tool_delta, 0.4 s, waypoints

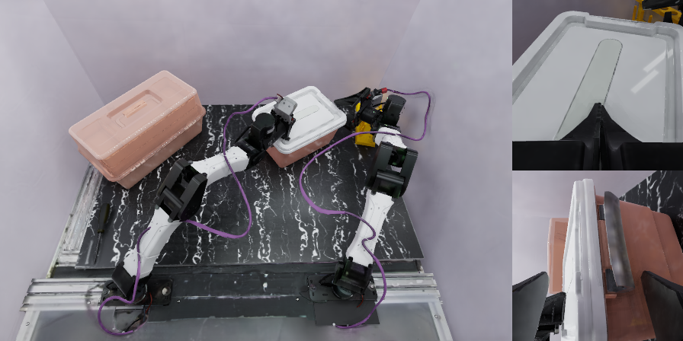R 322 751 764, -70 13 70, 25 97 7, 91. L 144 724 682, 65 3 76, 76 1 -66, 0. Camera 897, 1 84 54, 100 -2 0

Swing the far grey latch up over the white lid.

R511473501502501498501 L470500496500490499500
